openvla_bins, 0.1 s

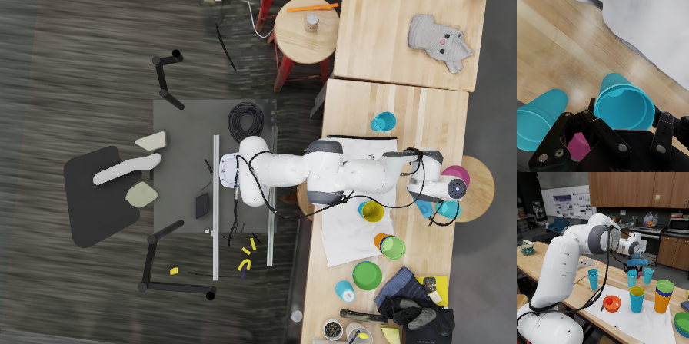R 664 53 1898, 2 -1 100, -50 -87 0, 76. Camera 2015, -2 0 -100

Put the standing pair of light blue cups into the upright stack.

128 128 125 128 128 129 104
